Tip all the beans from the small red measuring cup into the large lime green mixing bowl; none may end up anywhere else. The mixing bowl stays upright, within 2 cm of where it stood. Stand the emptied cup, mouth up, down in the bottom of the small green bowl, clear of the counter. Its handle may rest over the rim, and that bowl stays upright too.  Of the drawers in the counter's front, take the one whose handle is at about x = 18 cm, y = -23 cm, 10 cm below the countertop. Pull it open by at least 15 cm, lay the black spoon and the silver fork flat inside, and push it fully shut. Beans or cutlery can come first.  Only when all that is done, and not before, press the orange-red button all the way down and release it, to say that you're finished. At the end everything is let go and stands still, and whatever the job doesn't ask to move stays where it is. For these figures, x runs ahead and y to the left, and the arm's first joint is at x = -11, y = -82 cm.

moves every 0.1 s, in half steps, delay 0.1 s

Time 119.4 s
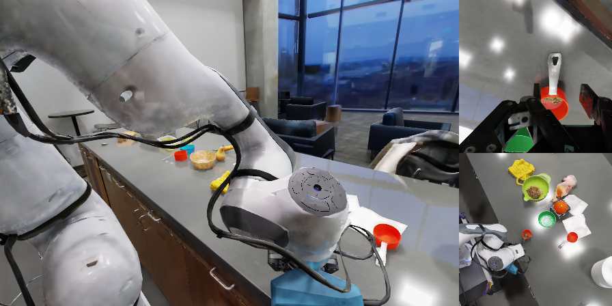C520 R534615350510589545402502519049e441481304

hold
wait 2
R502518506
R504534514
R505552522
R507566528
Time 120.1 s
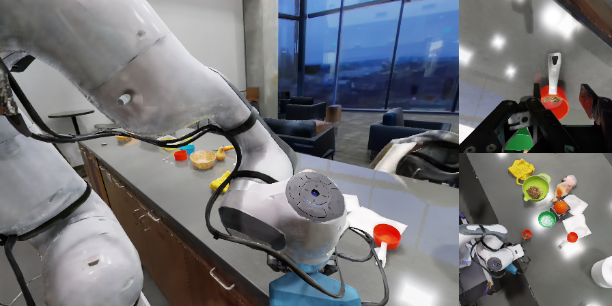C520 R534616351511588547402502520049e443481304

R511574528494496504500
R517576526492494504500
R525572525492494502500
R529570525492496502500
R525552519492496502500
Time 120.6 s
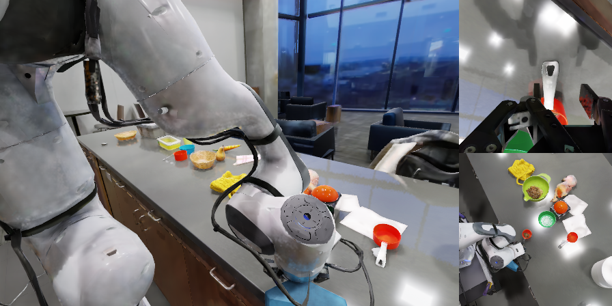C520 R532627356511587548402501520049e454481313

R524536515494496502500
R520520511496496502500
R516510512
R514506512500496502460
R512504514502498502460
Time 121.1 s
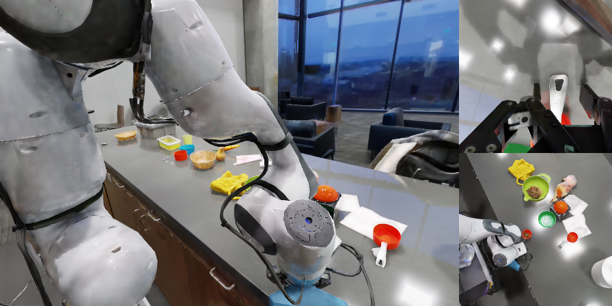C520 R534632356510589545402502519048e460483322

R510504512500498502460
R506506506500498502463
R502506504498498502473
R500504500498500500480
R496504498498500500480
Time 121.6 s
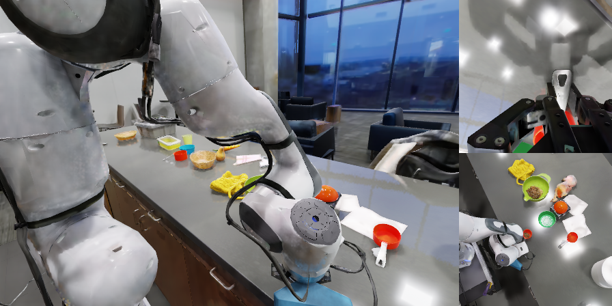C520 R536632358509588546402501518020e461483324

R494504496500500500480
R494504496
R494504496
R494504496
R492504496
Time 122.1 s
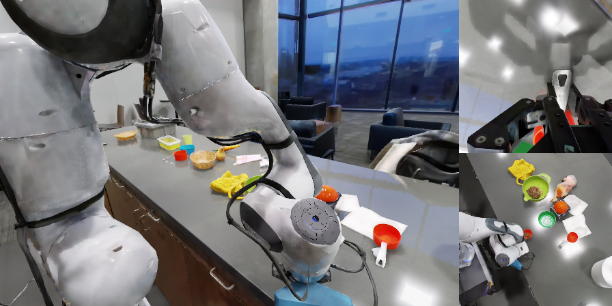C520 R536632358510588546402502518020e461483323

R492472494
R492440492
R492396490
R494356494504506498490
R498340498508508494490
R494340502510508492490
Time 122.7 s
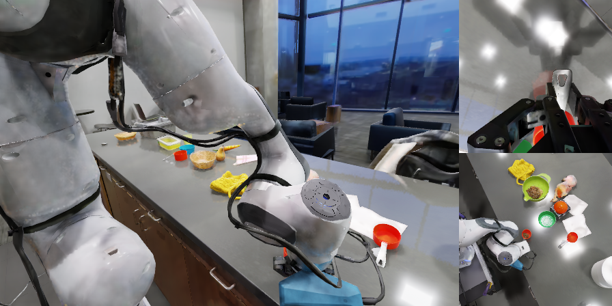C520 R536624356505591541401499515020e455482315

R490380504510508492490
R488422502506506494490
R486456502504504496490
R488476500
R492482498
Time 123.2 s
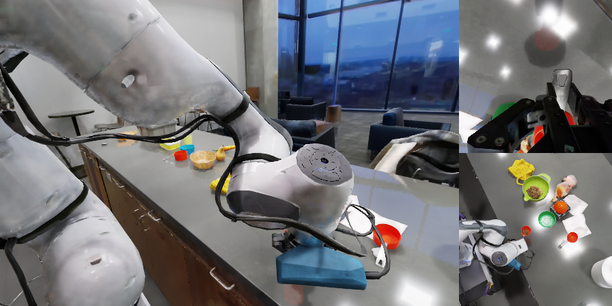C520 R536609356508588546401501516020e439482302

R496480498
R498480500
R498482500
R496488500
R498494500
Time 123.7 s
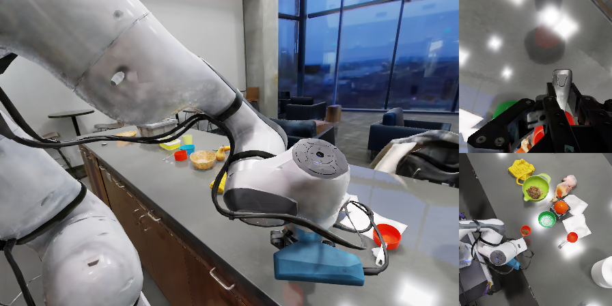C520 R535607356509589545402501517020e437482301

R498500500
hold
R502504500
R502504500
R502504500
R502504500
R502504500
R502504500
R502504500
R502504500
R504502500
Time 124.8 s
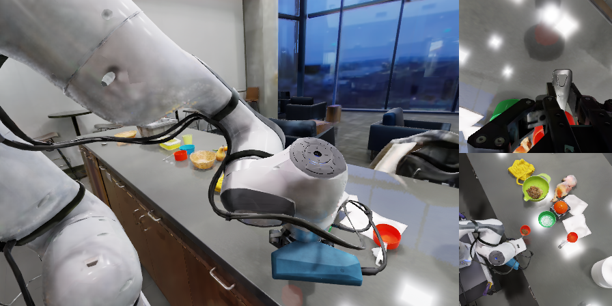C520 R534606356509588546402501518020e435482300

R504500500
R504500502
R504498502
R506498502
R511490526492494496490
R517484550482486494490
R525472593468476487490
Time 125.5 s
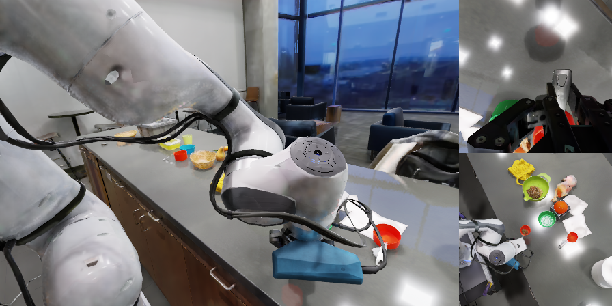C520 R535606357509589544401502516020e436482301

R535464625458468483490
R542458649451462479490
R548458659447458477490
R552460663445456478490
R556460662445456478490
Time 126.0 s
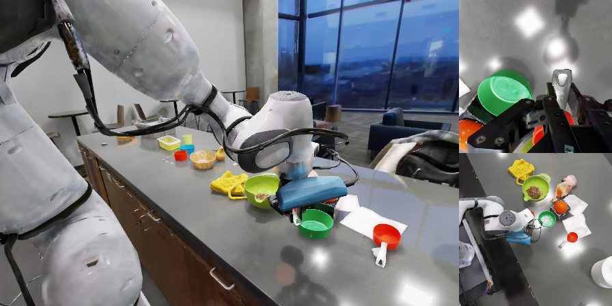C520 R539597381514597521402517489020e441481313

R560458660445458478490
R564456662445458478490
R563456666445458478490
R563456670445458476490
R556462664447458471490
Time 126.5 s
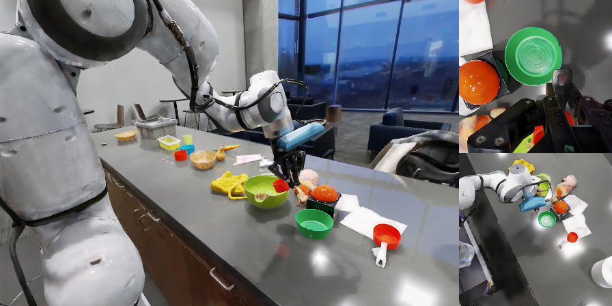C520 R547587410529596492415522453020e453483331

R546468655447456463490
R526478633453456453490
R509486612457456447490
R490492588464456443490
R478492569468456439490
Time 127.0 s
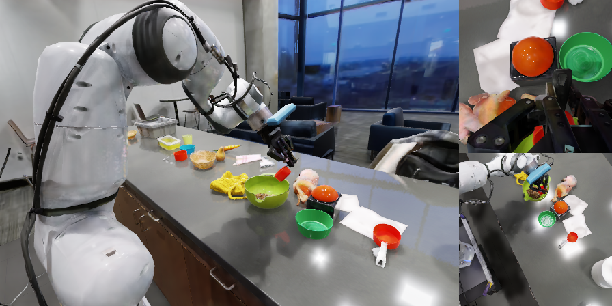C520 R552581436559577478441523423020e462490349

R468496555474458439490
R461502541476460439490
R455508527480464441490
R451514519484468444490
R446518511488472444490
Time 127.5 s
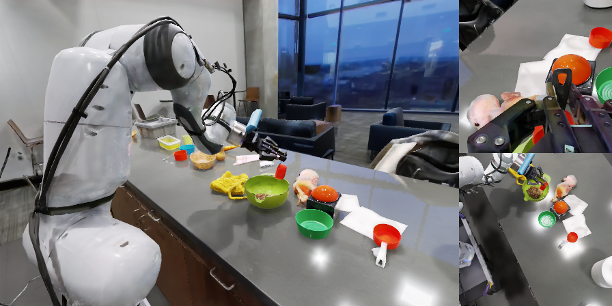C520 R548580448589544488475527407020e459492356

R442522504490472442490
R438524498494476440490
R436526496496478440490
R440526492498480444490
R444524492497482446490
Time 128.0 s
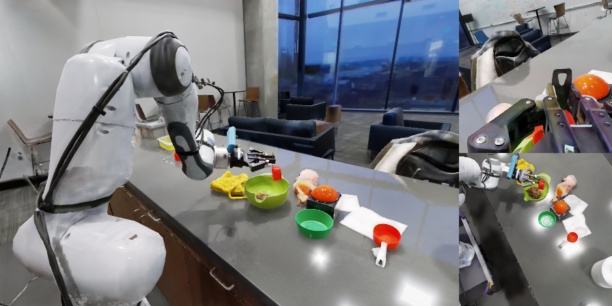C520 R537582451600506502500526404020e455496364

R450524491497484448490
R452522489499486450490
R458522489499488456490
R462520489499490460490
R476514489499494474490
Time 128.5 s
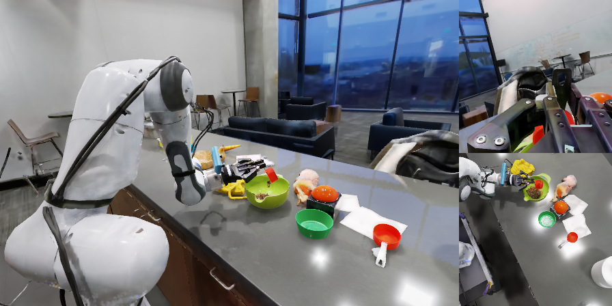C520 R528585451596474511517523404020e453504374

R488508490498498484490
R498502492498500492490
R504498494
R504498494
R502500494
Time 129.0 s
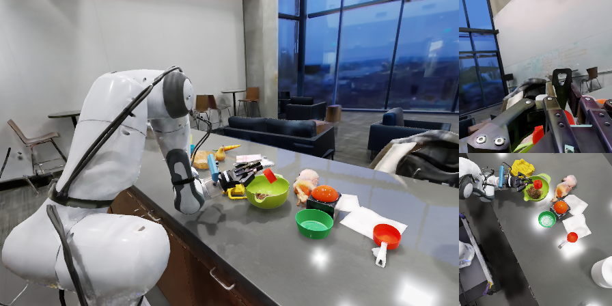C520 R525586451593466513521522405020e452509379

R500502494
R498504494
R498504496
R498504494
R500502494
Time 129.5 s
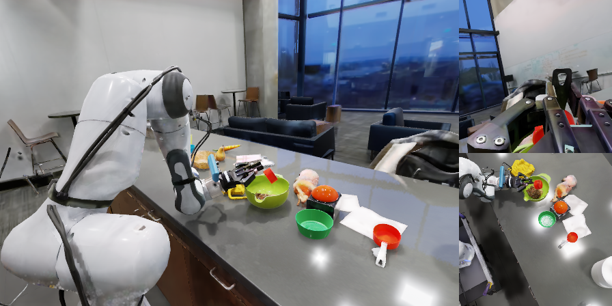C520 R526586450593465513521521405020e451509379

R500500496
R500500496
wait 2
R512492498502502512490
R522484497501504524490
R546472497501510546490
R568460494500514566490
R582444490500518582490
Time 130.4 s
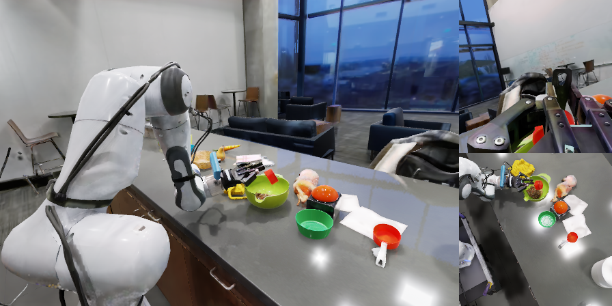C520 R529587450596475511517523404020e452505375

R586432488502520590490
R579438480510522590490
R569448476516526588490
R555470463524532581490
R545490459528538575490
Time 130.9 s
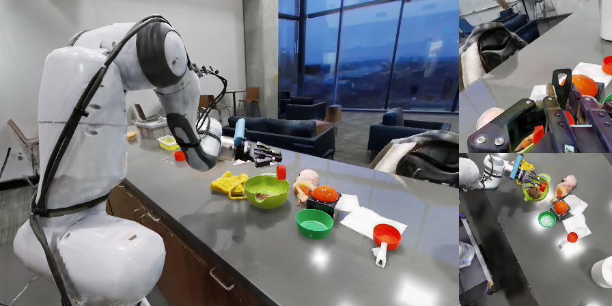C520 R545578444596526493485531406020e455491355

R535508451534544565490
R530516445538550559490
R528520439541552553490
R528518437543554551490
R528516435545556549490
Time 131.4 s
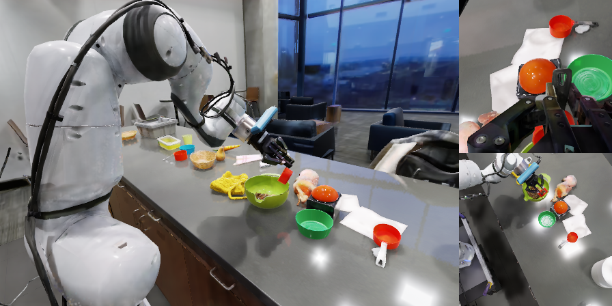C520 R551581430572564473441536427020e458488348

R530514433545556549490
R530516431547556547490
R532520429547556545490
R534530423549556545490
R538540419549556543490
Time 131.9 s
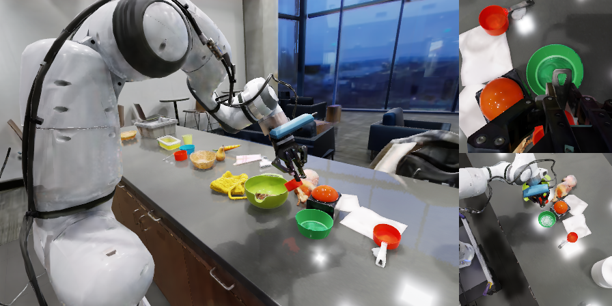C520 R554587413535589470408526469020e462487343

R540556413549552539490
R541572409547550535490
R534572423539538525490
R532566439531528519490
R523540473522514509490
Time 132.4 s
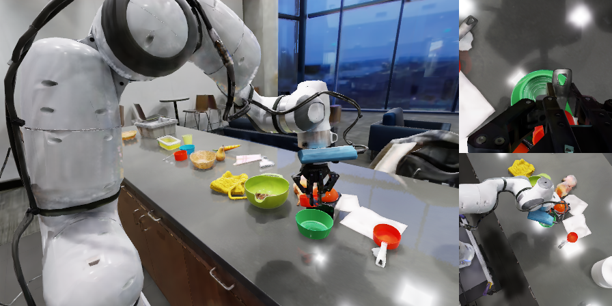C520 R559600394502599487400503508020e468487338

R518518498516504502490
R516500514510498496490
R516492518508496496490
R516490516508496496490
R516490516508496496490
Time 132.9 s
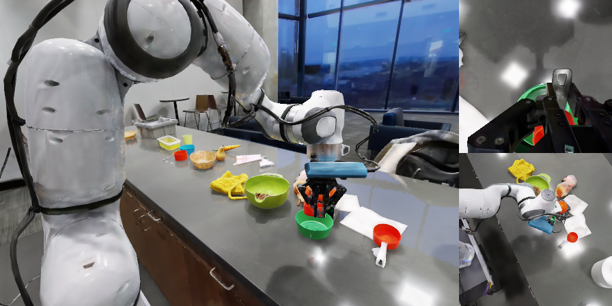C520 R560605390498600492401499515020e470488337

R514492512506496496490
R510492508504496496490
R506494504
R504494500
R502496498
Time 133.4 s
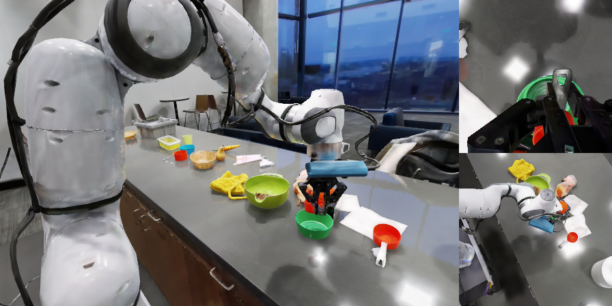C520 R562604392500600495401501512020e470488337

R500496496
hold
hold
hold
hold
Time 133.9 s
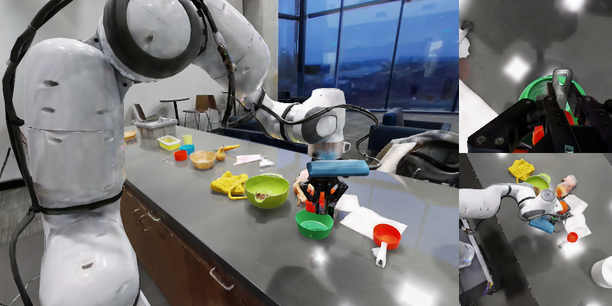C520 R562604392500600495401501512020e470488337

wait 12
R500520500
R500540500
R502560502
R508576504
R512578506
